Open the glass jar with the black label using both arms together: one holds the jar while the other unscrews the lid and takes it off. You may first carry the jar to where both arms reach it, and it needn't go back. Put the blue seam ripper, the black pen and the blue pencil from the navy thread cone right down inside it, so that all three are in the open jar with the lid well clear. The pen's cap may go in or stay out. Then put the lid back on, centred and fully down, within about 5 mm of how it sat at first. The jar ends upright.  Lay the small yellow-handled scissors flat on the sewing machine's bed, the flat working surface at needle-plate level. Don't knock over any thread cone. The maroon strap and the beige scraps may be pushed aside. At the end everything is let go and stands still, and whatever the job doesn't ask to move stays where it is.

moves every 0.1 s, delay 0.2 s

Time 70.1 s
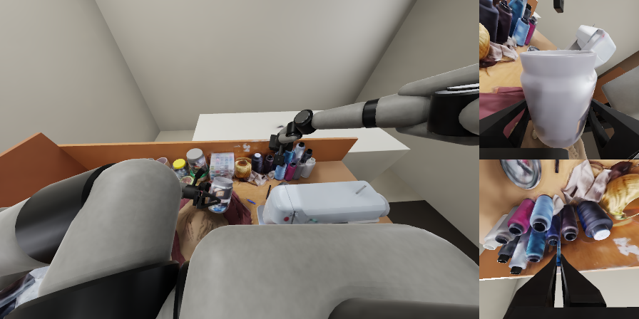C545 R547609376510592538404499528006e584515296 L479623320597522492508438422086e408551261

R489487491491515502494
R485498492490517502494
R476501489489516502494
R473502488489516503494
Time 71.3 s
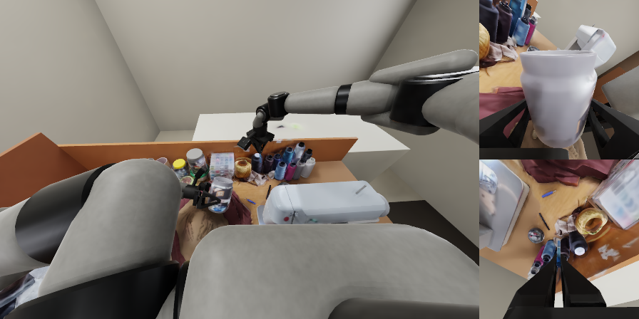C545 R520600362509599492437512577006e572516303 L479623320597522492508438422086e408551261

R476501488488516503494
R478501489488516502494
R478500489488516502494e480502505
R478499489488516502494e480500504
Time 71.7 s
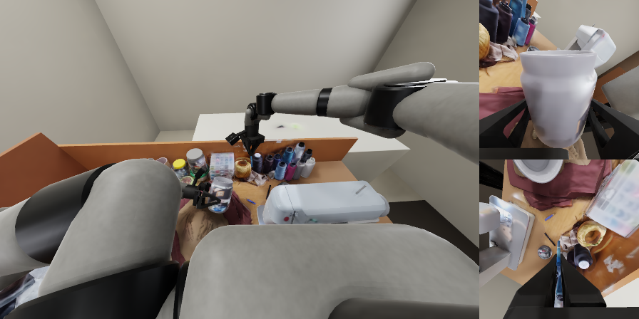C545 R510600358501597475455523586006e566520306 L479623320597522492508438422086e408551261

R479497490489516502494
R475492489491514502494
R474489489492511502494
R476489488493507501494
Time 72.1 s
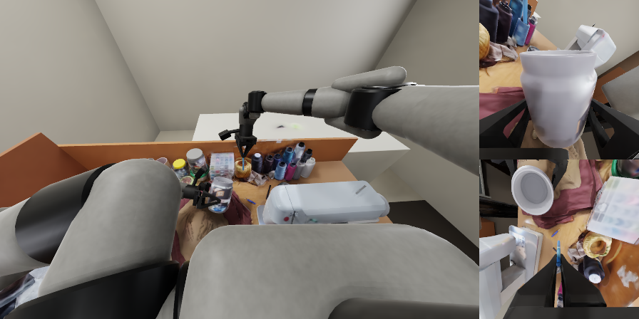C545 R501600355491592462474534590006e558522308 L479623320597522492508438422086e408551261

R481491491495506500494e484493500
R490495494496504500494e488492499
R494497495498504499494
R495501494498504499494
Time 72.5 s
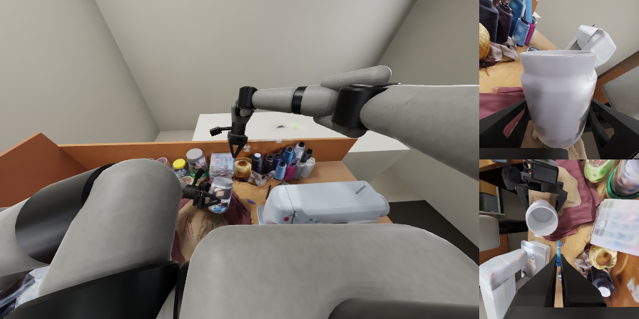C545 R492596351484588456481541589006e553521308 L479623320597522492508438422086e408551261

R495502493498504499494
R495502493498503500494
R496502493498503500494
R495502493498503500494
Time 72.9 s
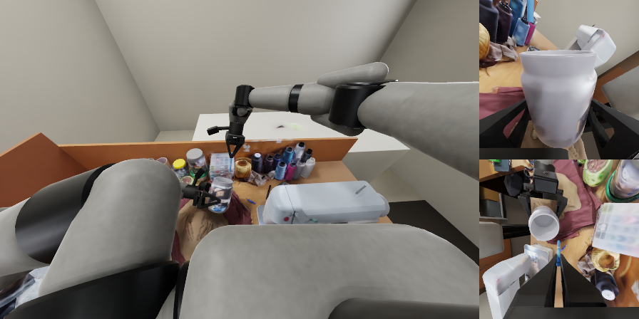C545 R489595350482588455485543589006e551520308 L479623320597522492508438422086e408551261

R495502493498503499494e494496499
R496501493498502499494e494495499
R499500497
R502500501
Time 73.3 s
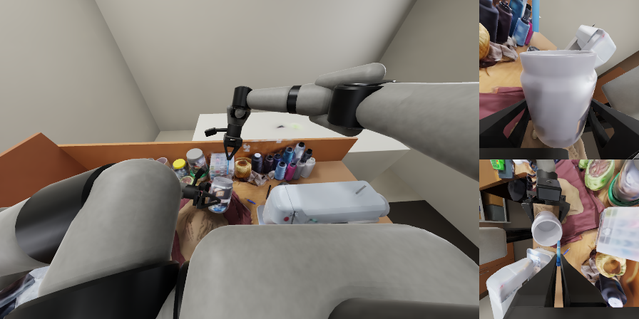C545 R486596347480586453487545588006e550520308 L479623320597522492508438422086e408551261

R503501500
R503501500
R502501500
R502501500
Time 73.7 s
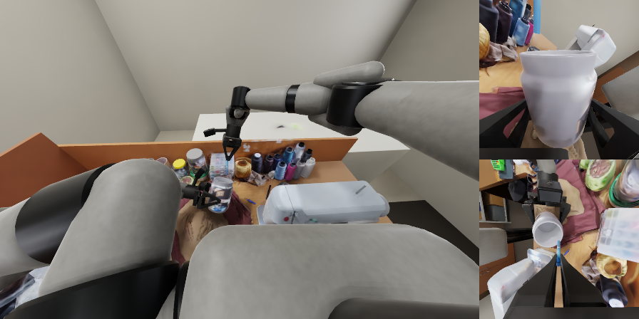C545 R486596347480586453487545588006e549520308 L479623320597522492508438422086e408551261

R502500499
R502500499
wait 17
R497508492
R495518484
R494522479
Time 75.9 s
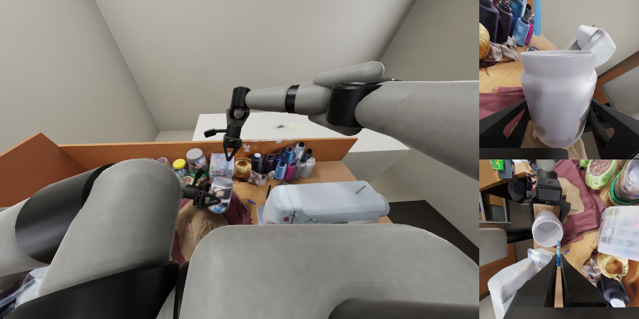C545 R486597347480586454489545589006e549520308 L479623320597522492508438422086e408551261

R495521481
R497512490
R497509491
R497510491
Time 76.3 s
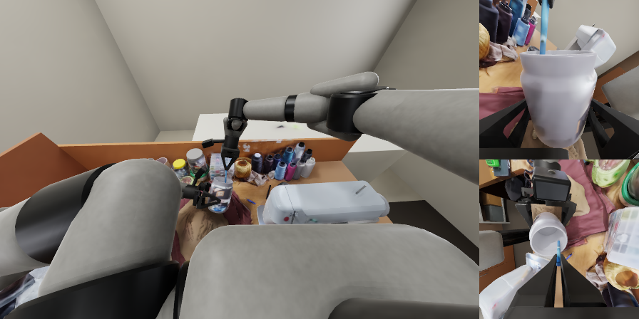C545 R484604340481587454488545589006e551524308 L479623320597522492508438422086e408551261

R496511489
R498506494
R497504495
R497505495
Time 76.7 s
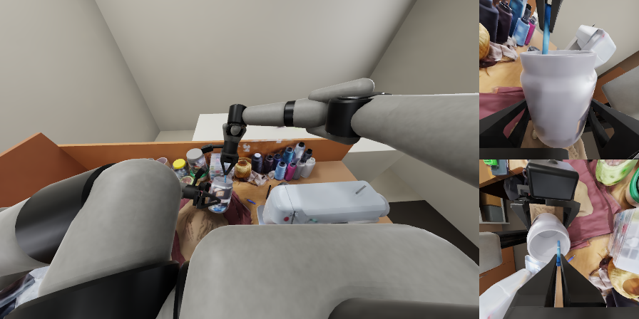C545 R483608337480587454489545589006e552526309 L479623320597522492508438422086e408551261

R497506493
R497506492
R496505493
R497505494
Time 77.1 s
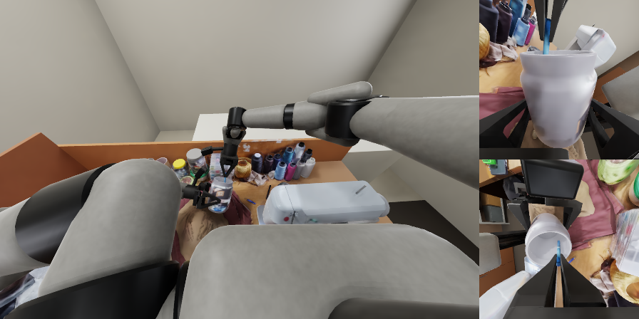C545 R483610336480587454489545589006e552527309 L479623320597522492508438422086e408551261

R497503495
R497501496
R498500498
R498500498
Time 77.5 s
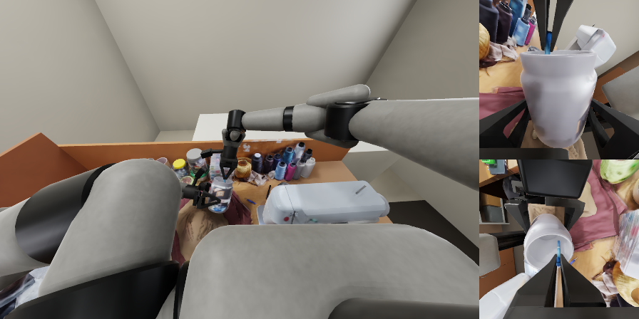C545 R482611334480587454489545589006e552528309 L479623320597522492508438422086e408551261

R498499498
R498499499
hold
hold
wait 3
